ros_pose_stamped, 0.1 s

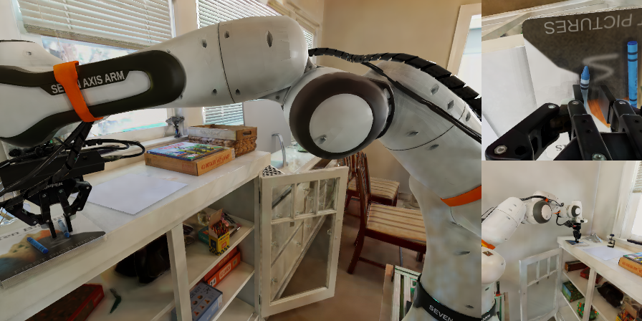R 682 396 29, 12 -2 -99, 15 99 0, 23. Camera 125 526 294, 56 -78 -29, -82 -57 -2
pose: {position: {x: 0.6817, y: 0.3962, z: 0.0294}, orientation: {x: 0.077, y: 0.995, z: -0.005, w: 0.063}}
gripper: {position: 0.0230}

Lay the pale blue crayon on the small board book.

pose: {position: {x: 0.6811, y: 0.3943, z: 0.0323}, orientation: {x: 0.075, y: 0.995, z: -0.003, w: 0.061}}
gripper: {position: 0.0240}
